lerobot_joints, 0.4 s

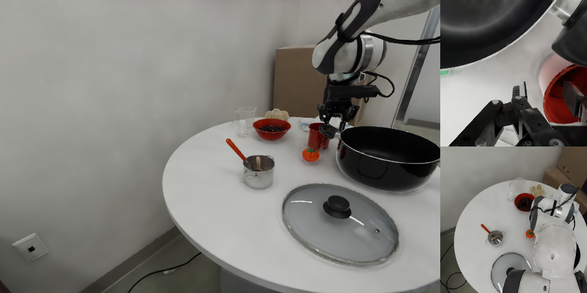R joints -9 51 -16 -78 13 128 7, 680 -267 77, -3 -1 -100, 57 82 -2, 42. Camera 161 398 412, 83 -32 -46, -39 -92 -6
{"j1.pos": -9.1, "j2.pos": 51.5, "j3.pos": -16.3, "j4.pos": -78.4, "j5.pos": 13.4, "j6.pos": 127.7, "j7.pos": 7.4, "grip.pos": 49}

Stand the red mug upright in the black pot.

{"j1.pos": -10.5, "j2.pos": 54.1, "j3.pos": -15.2, "j4.pos": -76.2, "j5.pos": 14.5, "j6.pos": 129.2, "j7.pos": 6.8, "grip.pos": 50}
